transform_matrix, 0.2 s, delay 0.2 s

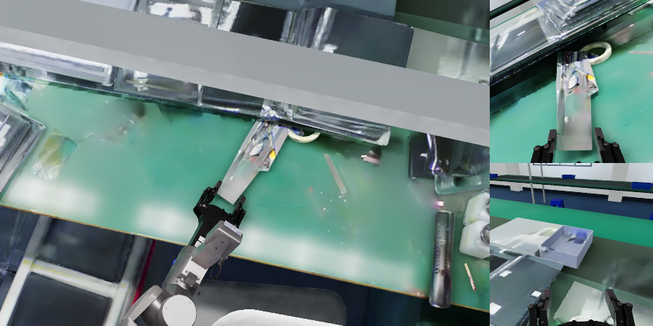R 471 -339 290, 94 26 -22, 26 -96 0, 70. L 344 85 26, 89 -32 -32, -42 -85 -32, 48. Camera 101 33 1089, 28 2 -96, 8 -100 0
right matrix: 0.215 0.265 0.940 0.471 0.058 -0.964 0.258 -0.339 0.975 -0.001 -0.223 0.290; gripper: 0.070
left matrix: 0.171 -0.420 0.891 0.344 -0.423 -0.848 -0.318 0.085 0.890 -0.323 -0.323 0.026; gripper: 0.048

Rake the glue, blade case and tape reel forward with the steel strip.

left matrix: 0.141 -0.483 0.864 0.292 -0.438 -0.813 -0.384 0.106 0.888 -0.325 -0.326 0.028; gripper: 0.003
